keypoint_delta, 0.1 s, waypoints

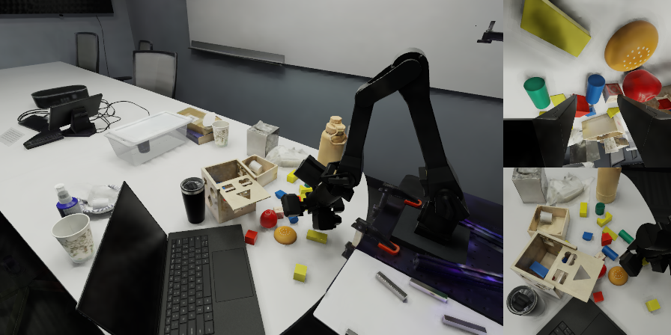R 166 550 620, -26 85 45, -95 -15 -27, 49. Camera 618, 1 53 85, 100 -2 0

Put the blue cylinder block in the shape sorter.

R500500500505501501496500500
